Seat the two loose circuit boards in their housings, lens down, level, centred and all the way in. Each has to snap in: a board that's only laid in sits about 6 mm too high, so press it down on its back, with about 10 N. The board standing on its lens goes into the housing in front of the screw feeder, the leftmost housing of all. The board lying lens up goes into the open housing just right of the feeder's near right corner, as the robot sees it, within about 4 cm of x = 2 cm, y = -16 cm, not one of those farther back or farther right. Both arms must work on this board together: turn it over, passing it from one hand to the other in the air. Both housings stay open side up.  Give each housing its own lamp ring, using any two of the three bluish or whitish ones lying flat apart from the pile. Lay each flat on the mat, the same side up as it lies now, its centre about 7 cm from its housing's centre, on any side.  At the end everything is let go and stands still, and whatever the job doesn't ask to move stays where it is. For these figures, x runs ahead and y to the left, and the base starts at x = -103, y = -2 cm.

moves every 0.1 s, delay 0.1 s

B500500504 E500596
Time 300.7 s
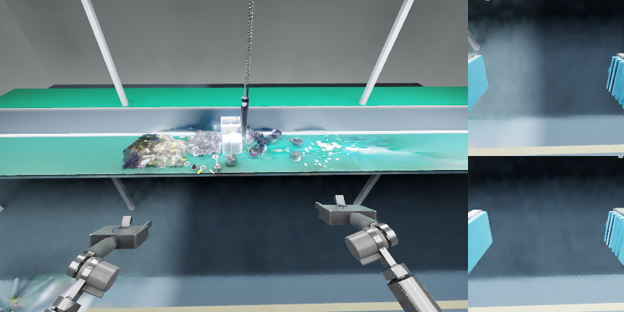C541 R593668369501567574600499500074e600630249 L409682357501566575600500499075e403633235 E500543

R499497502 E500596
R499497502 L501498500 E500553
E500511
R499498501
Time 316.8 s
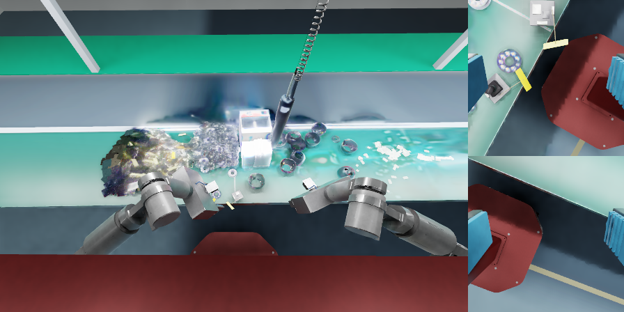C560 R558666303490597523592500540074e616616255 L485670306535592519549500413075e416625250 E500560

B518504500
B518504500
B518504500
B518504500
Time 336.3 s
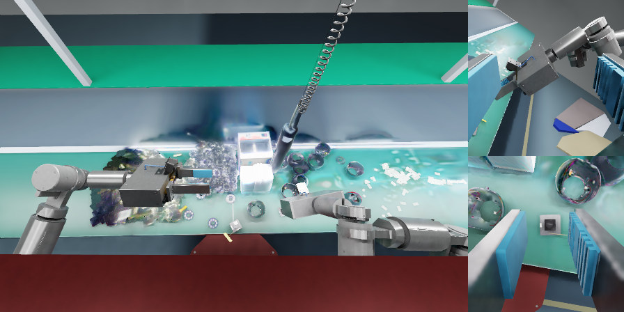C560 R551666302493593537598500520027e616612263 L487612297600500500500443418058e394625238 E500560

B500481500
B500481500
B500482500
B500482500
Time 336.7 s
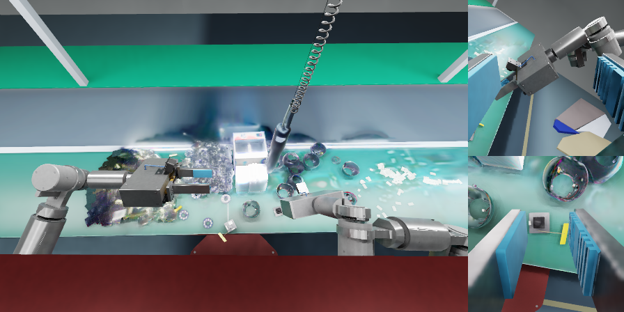C560 R551666302493593537598500520027e616612263 L487612297600500500500443418058e394625238 E500560

B500482500
B500482500
B500482500
B500482500
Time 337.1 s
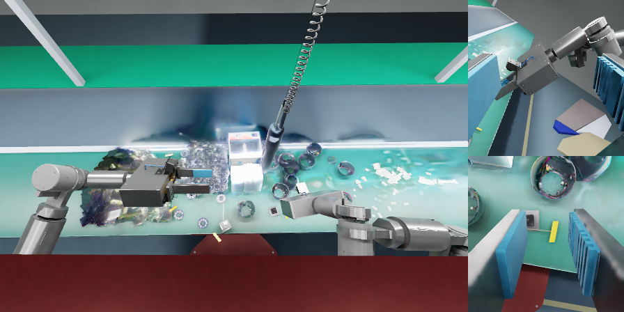C560 R551666302493593537598500520027e616612263 L487612297600500500500443418058e394625238 E500560

B500482500
B500482500
B500482500
B500482500
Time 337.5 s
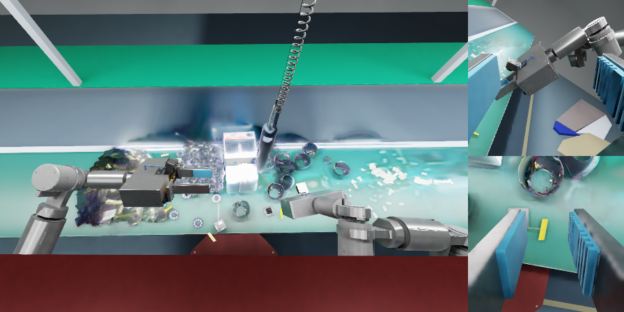C560 R551666302493593537598500520027e616612263 L487612297600500500500443418058e394625238 E500560

B500482500
B500482500
B500481500
B500481500
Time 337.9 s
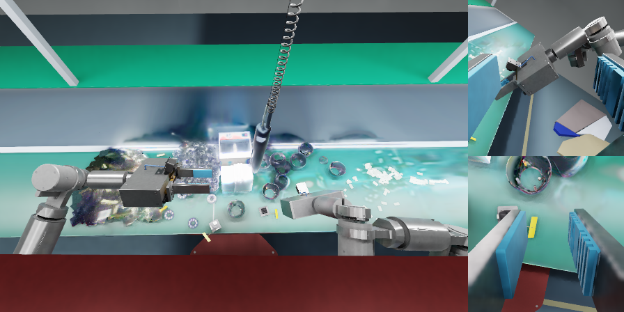C560 R551666302493593537598500520027e616612263 L487612297600500500500443418058e394625238 E500560

B500481500
B500482500
B500482500
B500482500
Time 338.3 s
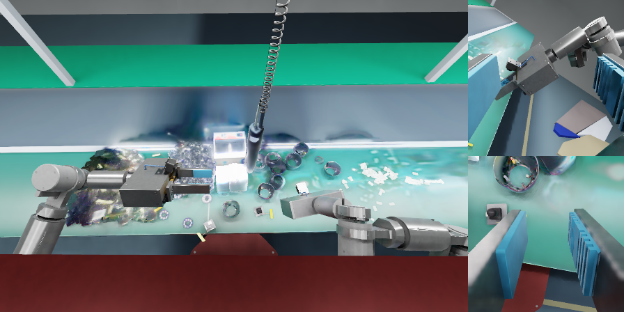C560 R551666302493593537598500520027e616612263 L487612297600500500500443418058e394625238 E500560

B500482500
B500482500
B500482500
B500482500
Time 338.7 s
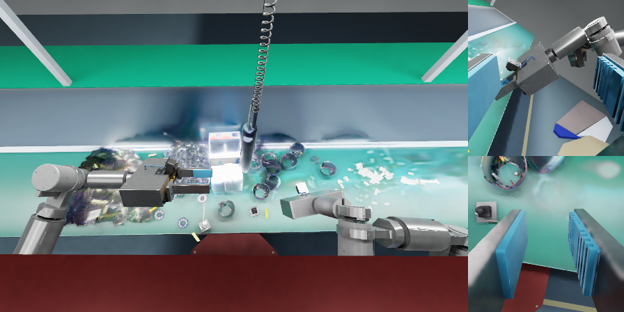C560 R551666302493593537598500520027e616612263 L487612297600500500500443418058e394625238 E500560

B500482500
B500482500
B500482500
B500482500
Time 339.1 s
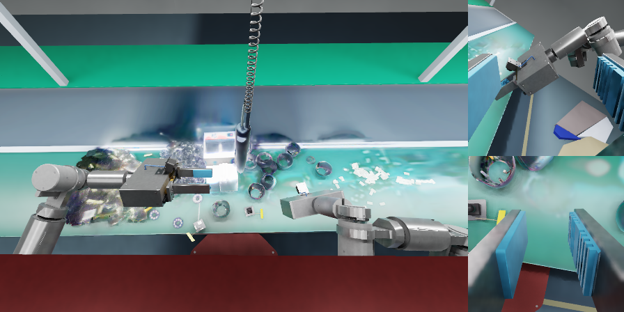C560 R551666302493593537598500520027e616612263 L487612297600500500500443418058e394625238 E500560

B500481500
B500481500
B500481500
B500482500
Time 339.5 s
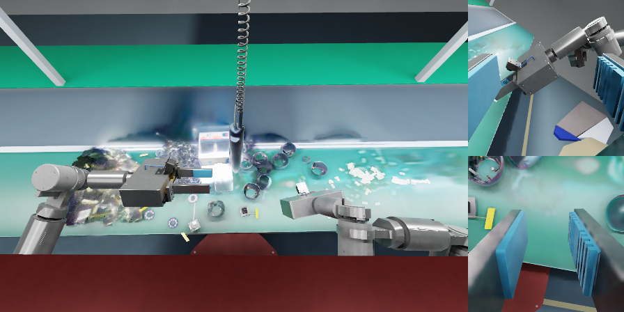C560 R551666302493593537598500520027e616612263 L487612297600500500500443418058e394625238 E500560

B500482500
B500482500
B500482500
B500482500
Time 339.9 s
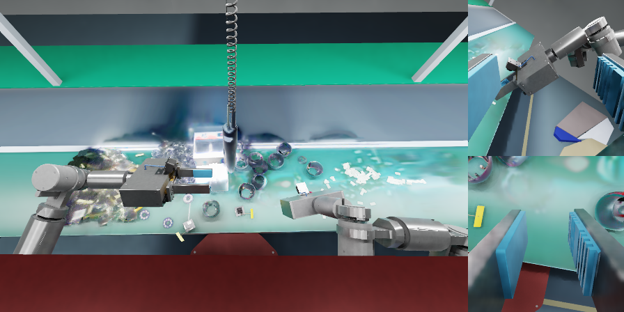C560 R551666302493593537598500520027e616612263 L487612297600500500500443418058e394625238 E500560

B500482500
B500482500
B500482500
B500482500
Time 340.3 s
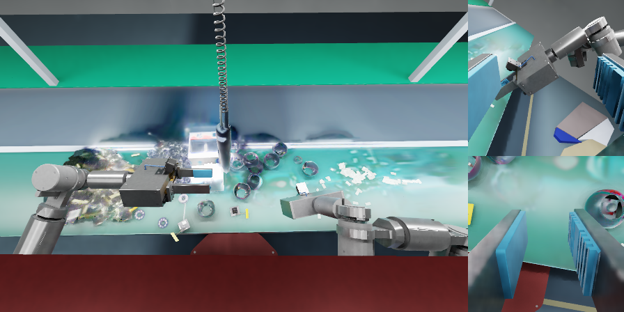C560 R551666302493593537598500520027e616612263 L487612297600500500500443418058e394625238 E500560

B500482500
B500482500
B500481500
B500481500
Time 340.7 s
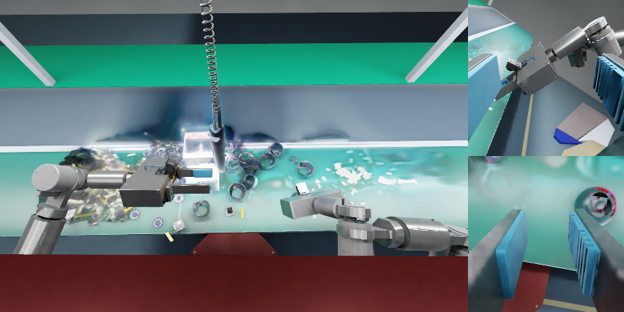C560 R551666302493593537598500520027e616612263 L487612297600500500500443418058e394625238 E500560

B500481500
B500482500
B500482500
B500482500
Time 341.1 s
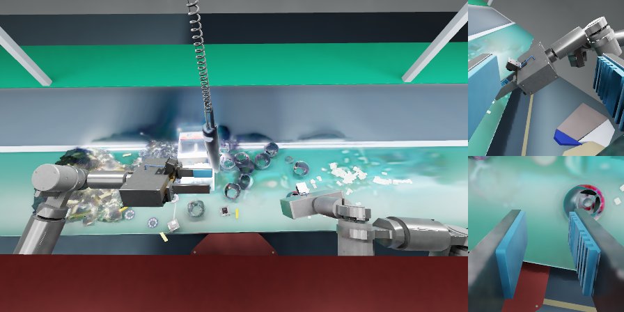C560 R551666302493593537598500520027e616612263 L487612297600500500500443418058e394625238 E500560

B500482500
B500482500
B500482500
B500482500
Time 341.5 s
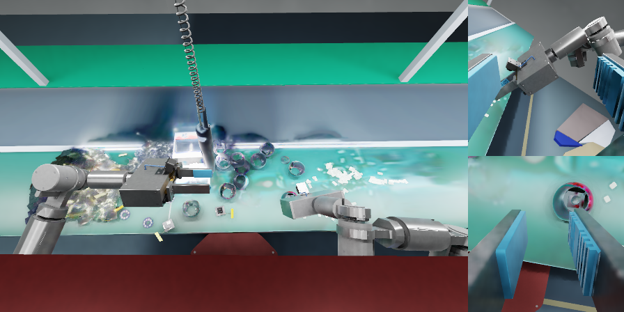C560 R551666302493593537598500520027e616612263 L487612297600500500500443418058e394625238 E500560

B500482500
B500487500
B500492500
hold
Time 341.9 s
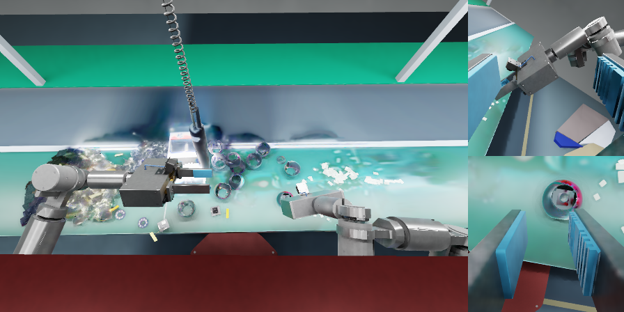C560 R551666302493593537598500520027e616612263 L487612297600500500500443418058e394625238 E500560

hold
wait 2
L501502500e501500500
L504511501498501503500e503500503
L509523500497502506500e505501506
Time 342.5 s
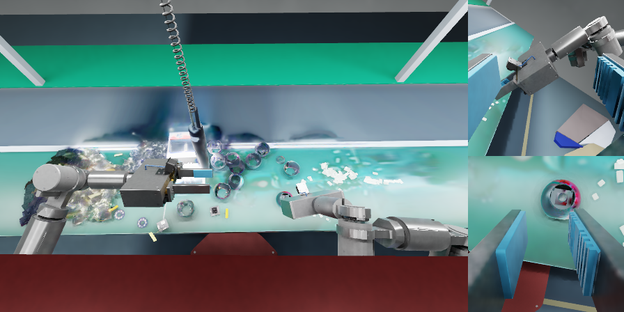C560 R551666302493593537598500520027e616612263 L488613297600501499500442418058e394625238 E500560

L514533499497503509500e508501509
L518543497496505512500e511501512
L519551494495506515500e513501515
L519557491496507518500e515500516
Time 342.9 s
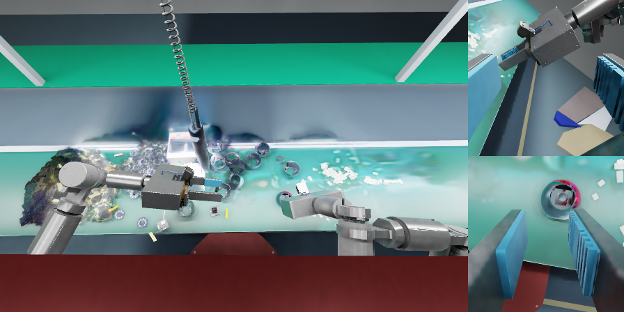C560 R551666302493593537598500520027e616612263 L494630296598516493505438422058e398625242 E500560

L517562489497508520500e517500518
L514564487498509522500e518499519
L508566486500510524500e519497521
L502565488502511525500e520496521
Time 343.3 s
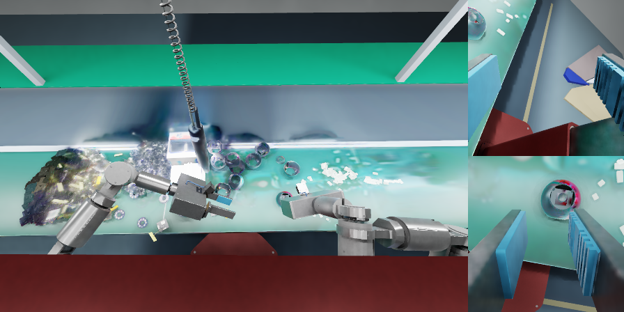C560 R551666302493593537598500520027e616612263 L500657291587545480515438423058e405625249 E500560

L495562491504511527500e521495522
L488556497507511527500e521494521
L482550503509511526500e521493520
L478542510510510526500e520492519
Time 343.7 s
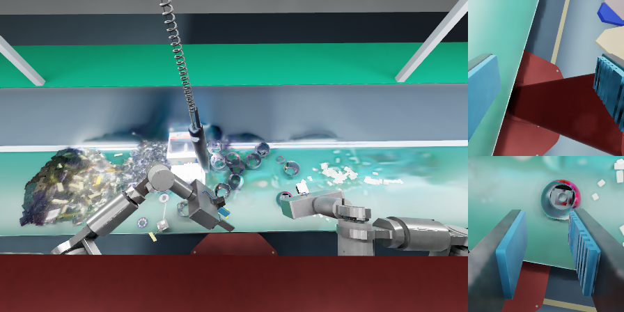C560 R551666302493593537598500520027e616612263 L496683288558577473524452416058e413623257 E500560

L476533517512510525500e519491518
L476524523513509522500e517492515
L477517525513507519500e514492512
L480510525512506516500e512493510
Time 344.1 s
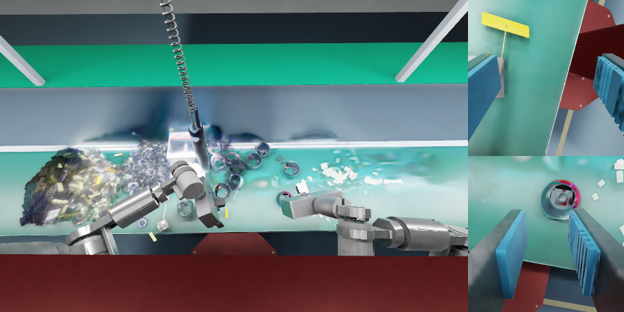C560 R551666302493593537598500520027e616612263 L486696295525595482525476406058e421620264 E500560

L484505523511505513500e510494509
L489502519508504510500e508495507
L493500511505502506500e505497504
L498499504e501499501
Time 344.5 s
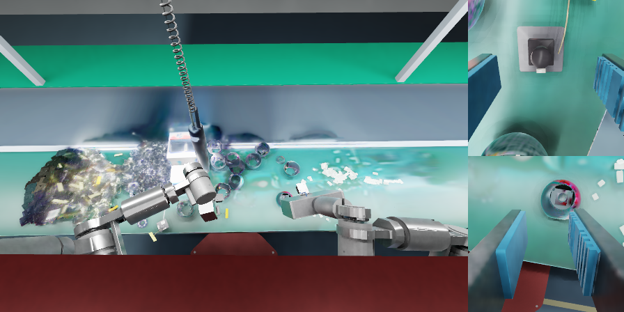C560 R551666302493593537598500520027e616612263 L480698304507600495522493403058e425617268 E500560

hold
hold
hold
hold
L502506500500501500479
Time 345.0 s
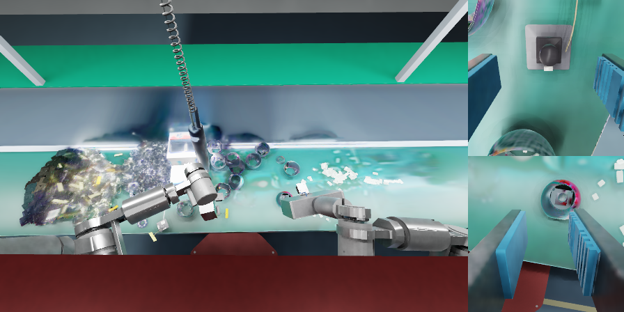C560 R551666302493593537598500520027e616612263 L480698305506600496522495402058e425617268 E500560

L504511500501501500479
L505512499502501500492
L505512499
L503513499
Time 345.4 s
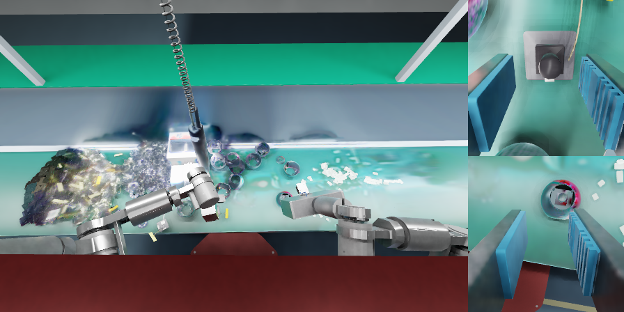C560 R551666302493593537598500520027e616612263 L481703305505600498520497402039e427617267 E500560

L501514500e508501493
L500508500500500500471e506502493
L501502499500500500471
L501500500500500500489
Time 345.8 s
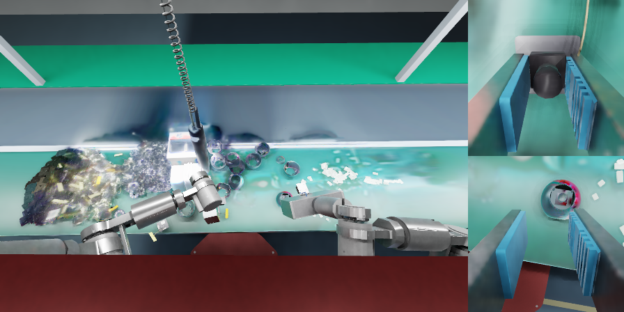C560 R551666302493593537598500520027e616612263 L481707304505600498520497402020e429617266 E500560

L500500500500500500491
L500499500500500500491
L500499500500500500492
L500478500
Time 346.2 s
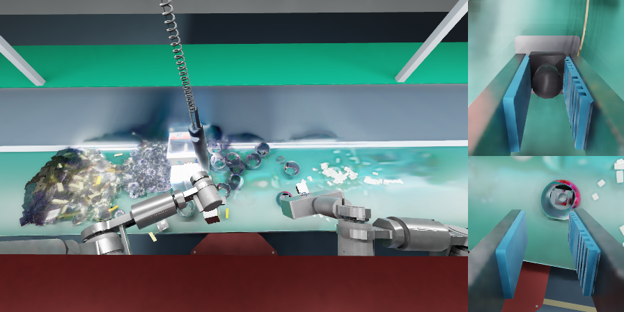C560 R551666302493593537598500520027e616612263 L482707304505600498520497402019e429617266 E500560

L500455500
L512451497498498492490
L523454494496496484490
L526455494496495482490
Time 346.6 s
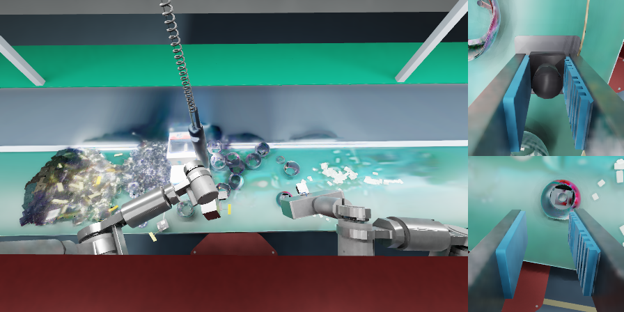C560 R551666302493593537598500520027e616612263 L485690304514599496522493403019e427618265 E500560

L527456493495496483490
L528456493495496482490
L528454493495495482490e491501502
L515474496497497490490e491499505
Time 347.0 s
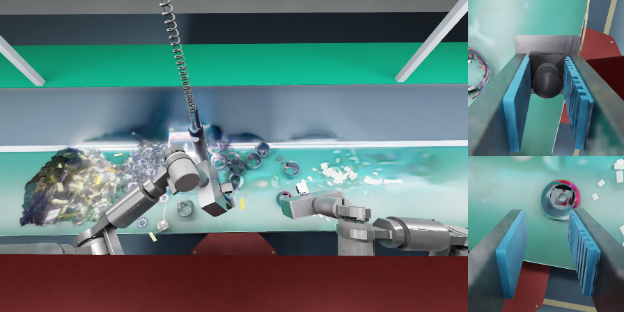C560 R551666302493593537598500520027e616612263 L497671300540591491525480405019e425620263 E500560

L503493500
hold
hold
hold
R496497499495502506529 L503497499499499496490
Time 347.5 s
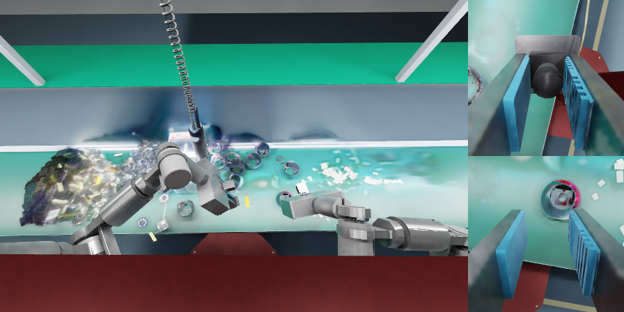C560 R551666302493593537598500520027e617612263 L500667300545589491525477406019e423620264 E500560

R493494498491504513529 L506494499497497491490
R492493499490505515509 L506493499496497490490
R492493498490505514500 L506493498497497490490e483502499
R492493498490505514500e511500489 L506492499497496490490e481502499
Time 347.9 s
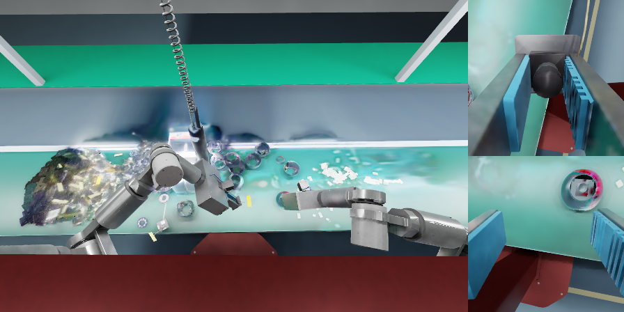C560 R548664301478594526597519514055e622611261 L502665299555582489525471408019e421621262 E500560

R492493498490504514500e510501487 L505493499496497490490
R492493497489504515500 L506492499496497490490
R492493498489505515500 L506493499497497490490
R492493498490505514500 L507493498497497490490
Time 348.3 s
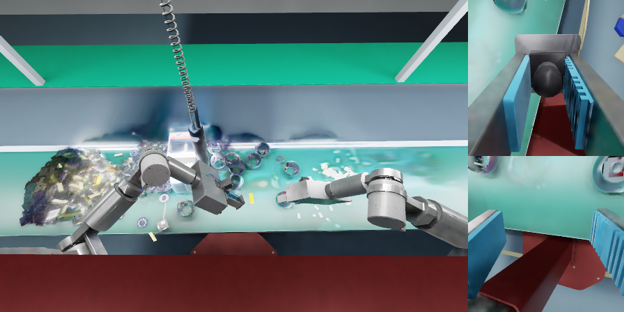C560 R544661300459590513591541503055e626610257 L505661299568573488524462411019e415622259 E500560

R492492498490505514500 L506493498496496490490
R492492498490505515500 L506492499496497490490e489502494
R492493498490505515500 L506492499497497490490e489502495
R492493498489505514500 L506493499497497490490
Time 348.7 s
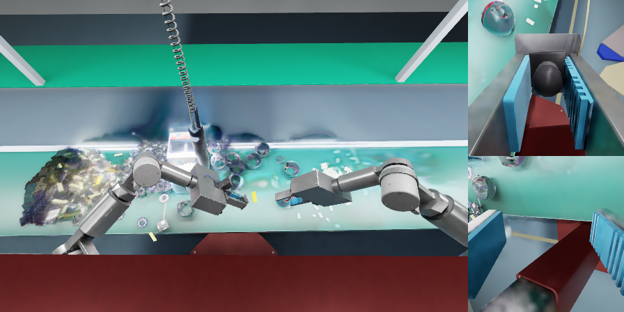C560 R540658299441581504580559490055e630610253 L508658298578561488522454414019e413624255 E500560

R492492498489505514500 L506493498496497490490
R492492498490504515500 L506492499496496490490
R492492498490504515500 L506492499496496490490
R491492498489505515500 L506493499496497490490
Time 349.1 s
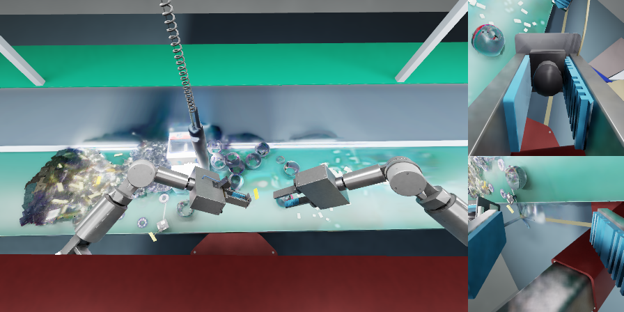C560 R537655299425566497565572475055e631611249 L510655298587548489519447417019e411625252 E500560

R491492498489505515500 L506492499497497490490
R491492498489505514500 L506492499497497490490
R492491498490505514500 L506492499496497490490
R492491498490505515500 L506492499496496490490
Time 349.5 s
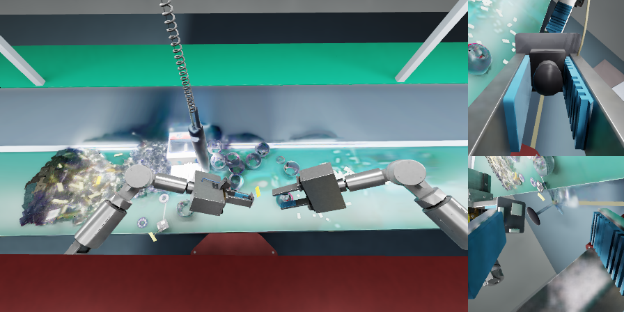C560 R534652298413548494546579459055e630613246 L513652297594534491514441421019e412626248 E500560

R492492498489505515500 L506492499496496489490
R491492498489504515500 L506492499496497489490e499501495
R491491498490504515500 L506492499496497490490e499500497
R491491498490505515500 L506493499496497490490
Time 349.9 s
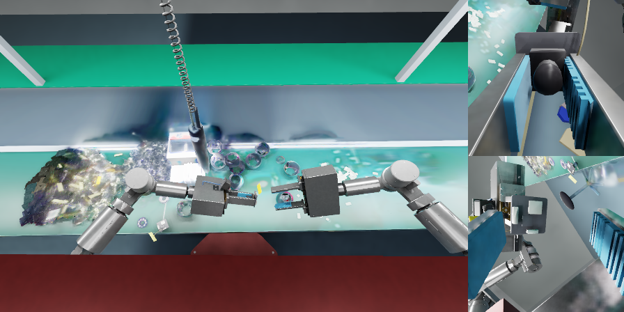C560 R530648298404527495525579445055e625616243 L516648297598518494508435425019e413626244 E500560

R492491498489505514500 L506492499496497490490
R492491499489504514500 L506491500496497490490
R492491499490504515500 L506492499497497490490
R494495499494503509500e485507494 L503495500498498494490
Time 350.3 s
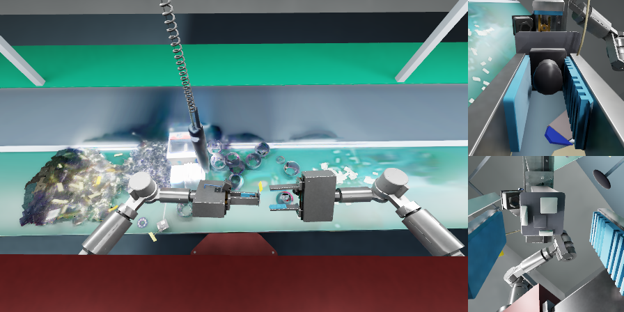C560 R527645297400505499504573432055e620619240 L518645297600503498501431428019e415626242 E500560

R498498499498501502500e492503497 L501498500e496500500
Le494500501
hold
hold
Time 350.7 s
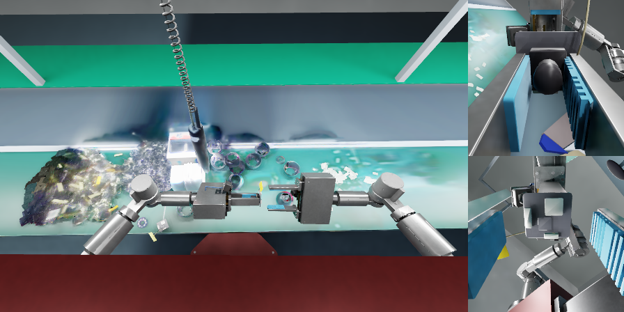C560 R526644297400501501500571429055e617621238 L519645296600500499499429429019e415626242 E500560

hold
R497500500
R494500500
R494499500
R495499500
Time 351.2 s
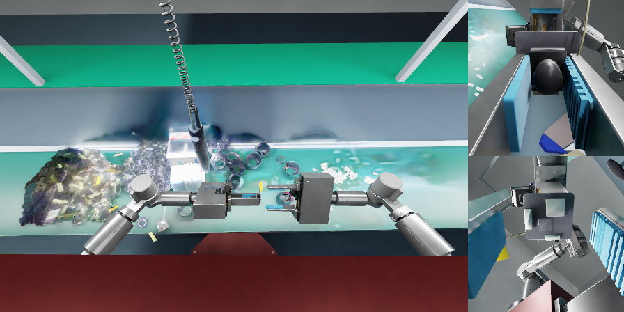C560 R525644297400500501499571429055e616621239 L519645296600500499499429429019e415626242 E500560

R495500500
R495500500500499500500
R496500500
R496499500e493503499
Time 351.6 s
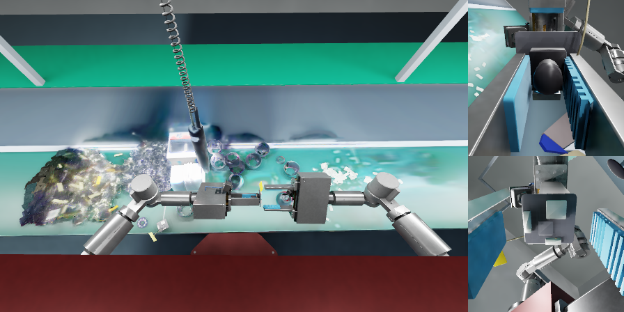C560 R523644297400500501500571429055e615621239 L519645296600500499499429429019e415626242 E500560

R495499499e492503498
R495499500500500499500
R496500500
R496500500
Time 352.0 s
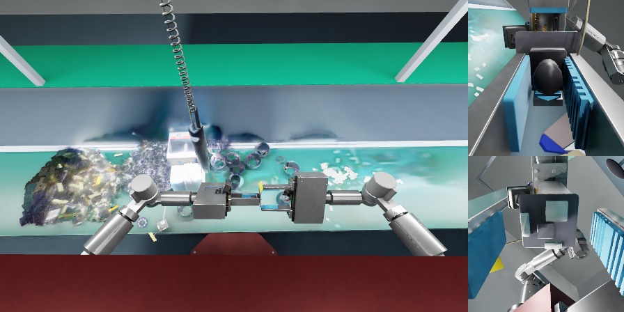C560 R521643297400501500501571429055e613622239 L519645296600500499499429429019e415626242 E500560

R496500500
R495500500
R497499500
R499499500500499500472
